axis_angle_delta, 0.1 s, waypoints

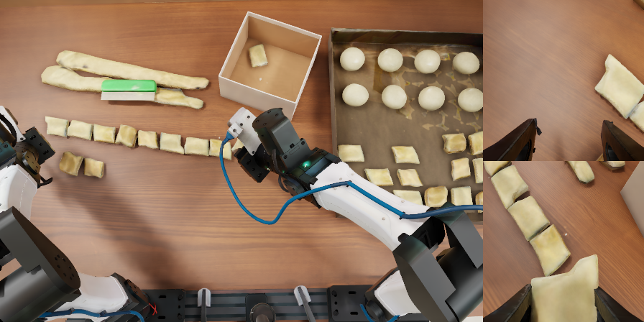R 320 21 99, 44 49 -75, 75 -66 0, 40. L 336 491 81, 50 36 -78, 58 -81 0, 45. Camera 38 27 919, 29 0 -96, -2 -100 -1

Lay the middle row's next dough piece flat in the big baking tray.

right position: 0.2 -5.7 -0.3; rotation: -0.16 0.10 -0.98 5.4; gripper: 3.8
left position: 0.0 -0.1 0.0; rotation: 0.96 0.14 0.26 0.5; gripper: 4.5
